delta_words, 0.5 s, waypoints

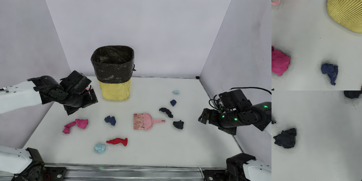R 364 510 364, -6 88 48, 93 22 -29, 96. L -233 465 438, 3 81 59, 90 -28 33, 96. Camera 655, 1 65 76, 100 -2 0

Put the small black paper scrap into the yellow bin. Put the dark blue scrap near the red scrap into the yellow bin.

R right 8 down 4 away 35 tipnear 5 cw 16 tipright 3 close 15 L right 49 down 16 near 4 tipnear 11 ccw 10 tipleft 3 close 5
